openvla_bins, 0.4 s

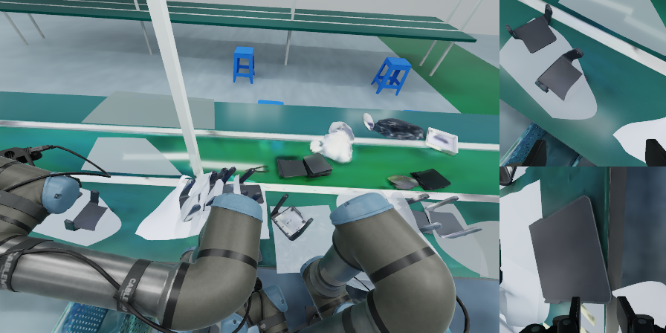R -51 428 880, 0 -4 100, -2 100 4, 36. L -581 88 642, -27 27 92, 86 -35 36, 87. Camera 982, 3 -67 -74

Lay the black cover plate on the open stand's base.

128 131 139 135 131 130 104 128 128 128 128 128 128 254
